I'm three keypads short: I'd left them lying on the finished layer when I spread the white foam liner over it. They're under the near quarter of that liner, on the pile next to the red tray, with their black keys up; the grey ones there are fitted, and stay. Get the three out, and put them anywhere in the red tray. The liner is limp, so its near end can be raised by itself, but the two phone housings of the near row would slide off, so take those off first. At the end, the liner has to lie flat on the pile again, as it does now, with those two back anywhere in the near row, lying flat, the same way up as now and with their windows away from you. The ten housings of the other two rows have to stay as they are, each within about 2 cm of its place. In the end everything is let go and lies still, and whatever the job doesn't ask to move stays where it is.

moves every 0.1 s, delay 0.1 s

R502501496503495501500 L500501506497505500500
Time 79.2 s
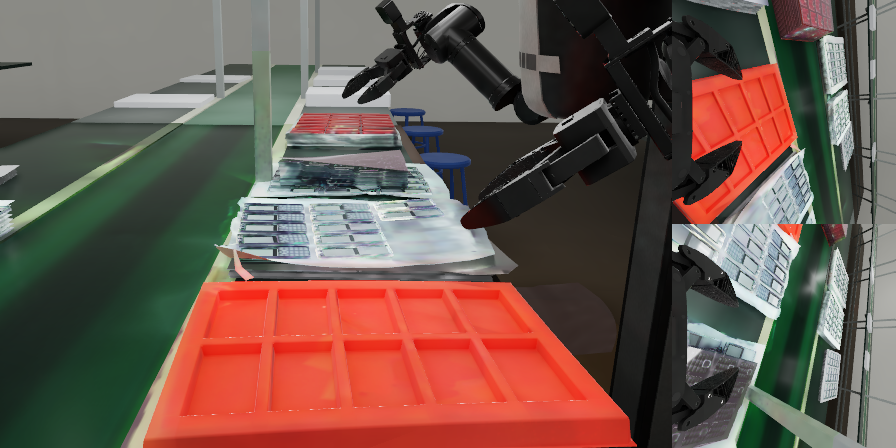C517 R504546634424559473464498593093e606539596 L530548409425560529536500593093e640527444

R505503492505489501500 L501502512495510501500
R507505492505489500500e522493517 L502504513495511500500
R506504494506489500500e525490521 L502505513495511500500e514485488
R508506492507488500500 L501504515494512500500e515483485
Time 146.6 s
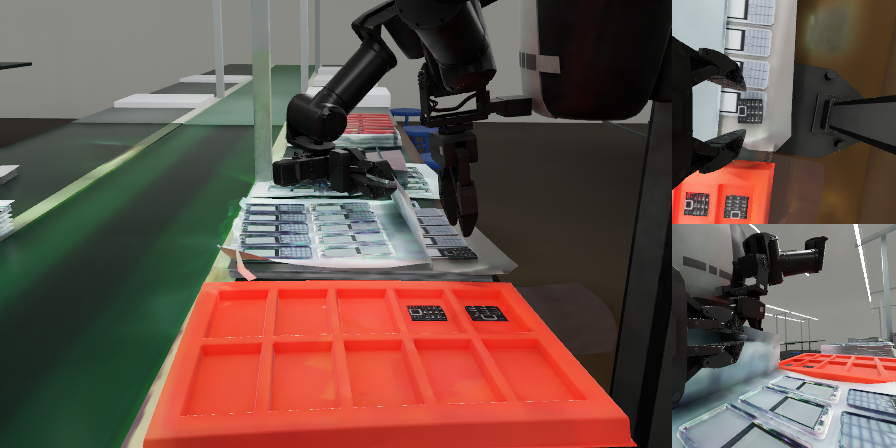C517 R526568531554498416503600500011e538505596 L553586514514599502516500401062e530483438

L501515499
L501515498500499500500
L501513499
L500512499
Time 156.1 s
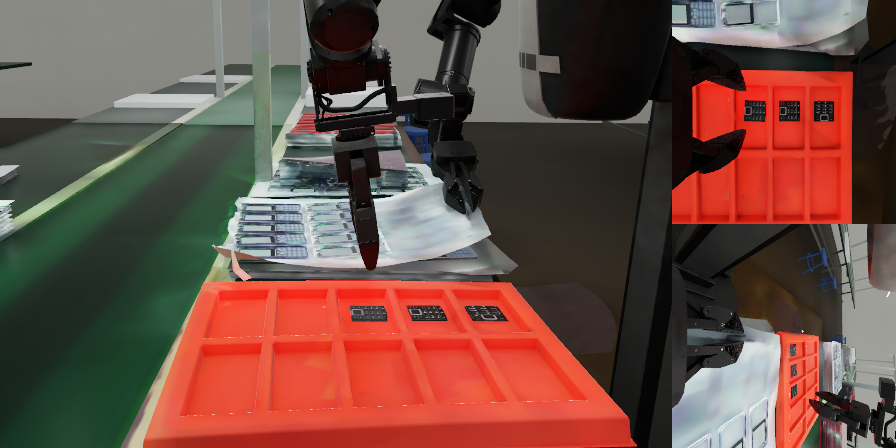C517 R560583534507547412400498492010e579491646 L512579459514599501505500400061e538449423

R507513500499500511490
R506512500499500511490
R505514500499499513490
R505513500499499511490
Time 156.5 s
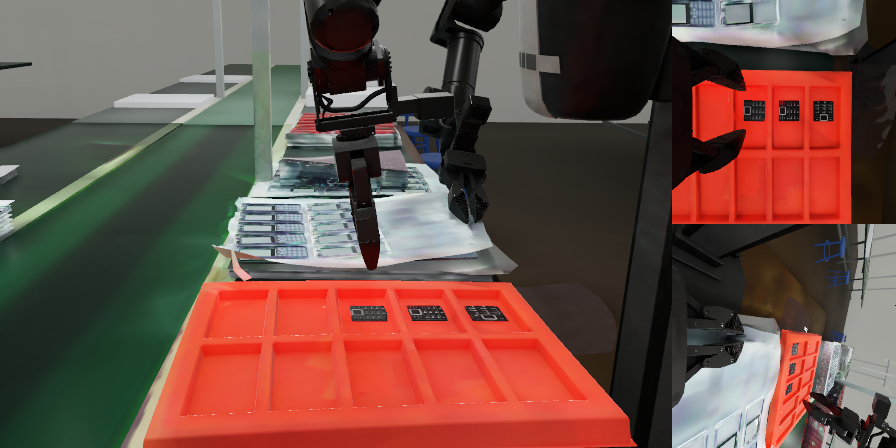C517 R561588535497546411403479492010e580494645 L512579459515599501505500400061e538449423

R504508500499500506490
R504504499500500503490
R503502499500500501514
R503500499500500500512
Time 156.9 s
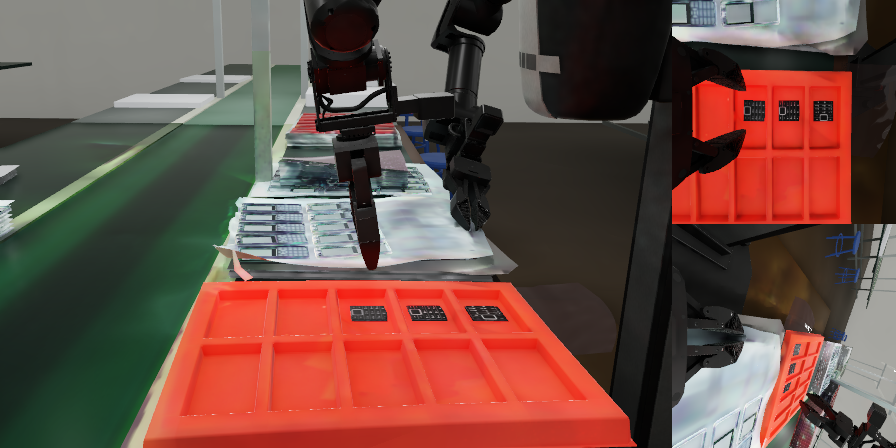C517 R562591535493545411405470492011e580496644 L512579459515599501505500400061e538449423

R502500499500500500510
R502500499
hold
hold
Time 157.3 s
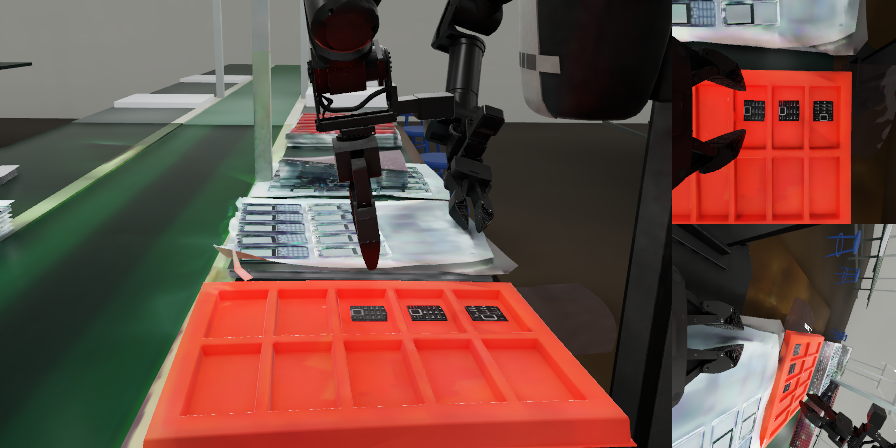C517 R562591535493545411405470492021e580496644 L512579459515599501505500400061e538449423

hold
hold
R500496500
R500492500
R499490500
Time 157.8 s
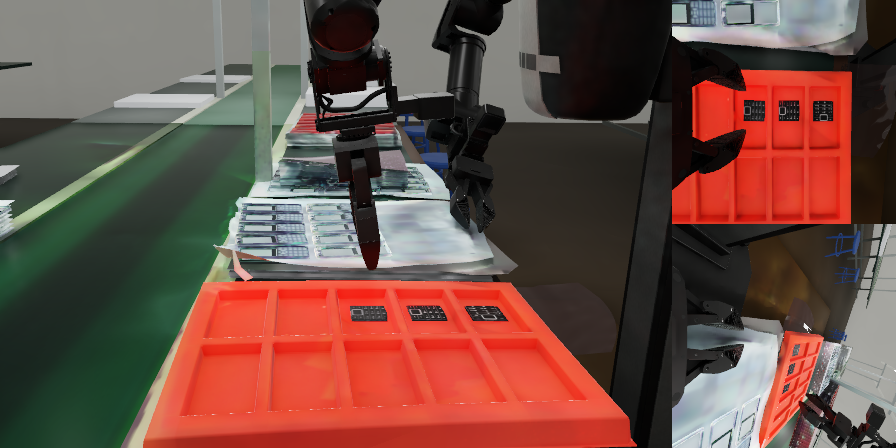C517 R563590535493545411405470492021e581496645 L512579459515599501505500400061e538449423

R499491500
R499492500
R498492501
R498493501
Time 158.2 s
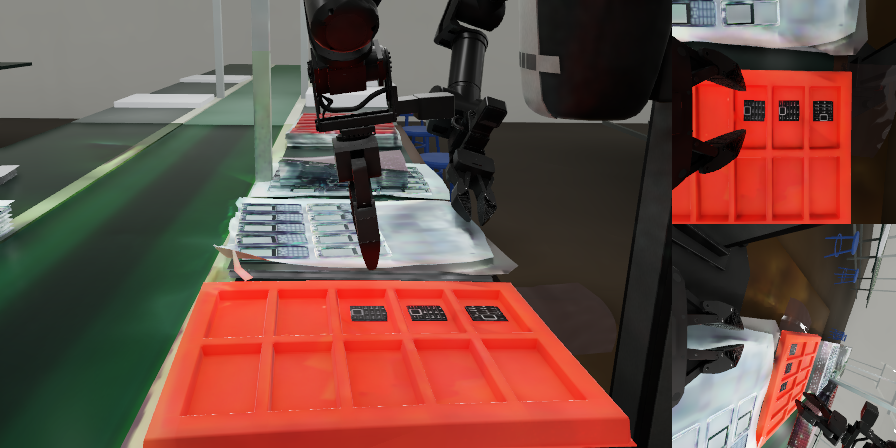C517 R563586534493545411405470492021e582493646 L512579459515599501505500400061e538449423

R498495500
R498495500500500500540
R498495500500500500540
R498495501500500500536
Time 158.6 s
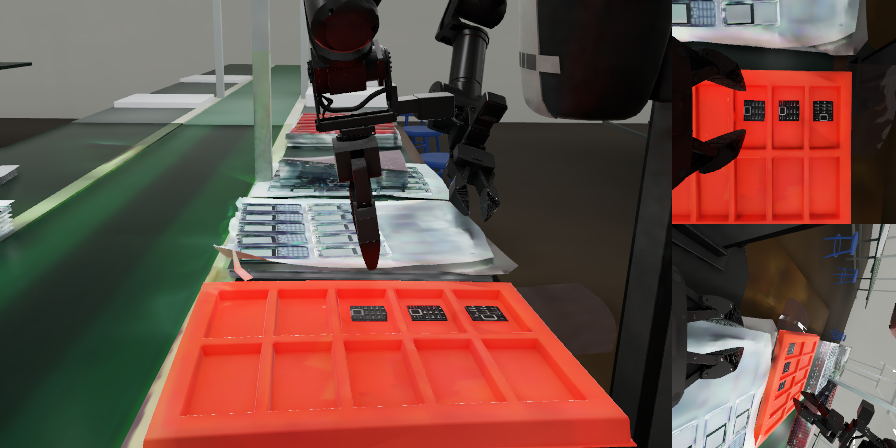C517 R563584535493545411405470492040e583492647 L512579459515599501505500400061e538449423

R498496500500500500518
R498496500500500500508
R498496500
R498496501
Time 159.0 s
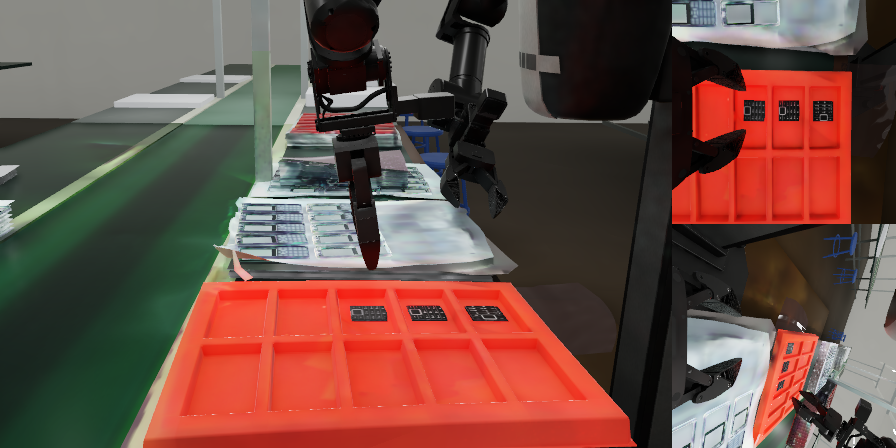C517 R563583534494545411405471492067e583491647 L512579459515599501505500400061e538449423

R498495501
R498495500
R498496500
R498496500
